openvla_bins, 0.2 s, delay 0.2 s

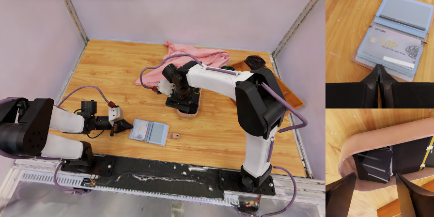R 111 -19 774, 3 32 95, 32 -90 29, 62. L -142 78 757, 93 1 37, 18 86 -48, 0. Camera 714, 0 -50 -86

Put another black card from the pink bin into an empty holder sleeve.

128 129 130 127 128 127 181 127 129 128 127 128 128 0
